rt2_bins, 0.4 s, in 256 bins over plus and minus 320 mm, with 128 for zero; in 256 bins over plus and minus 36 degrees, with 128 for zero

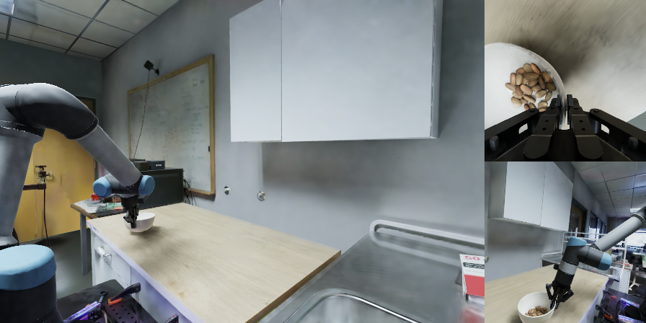R 413 421 226, 18 18 -97, -68 -69 -26, 6. Camera -36 -699 579, 73 68 -5, 68 -73 0

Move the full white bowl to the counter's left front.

0 128 128 127 128 128 128 254
